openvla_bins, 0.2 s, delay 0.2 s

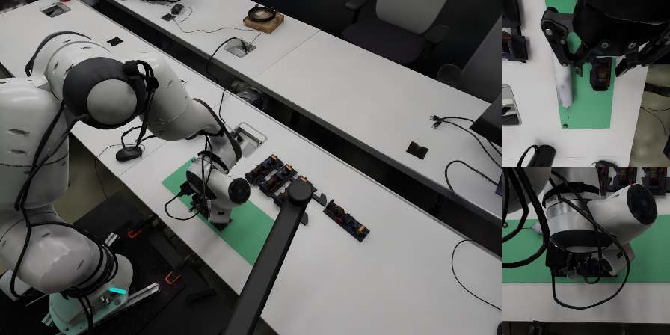R -172 113 1042, -42 14 90, -68 61 -41, 76. Camera 977, 0 -57 -82

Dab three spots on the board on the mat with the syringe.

137 119 133 128 127 127 220
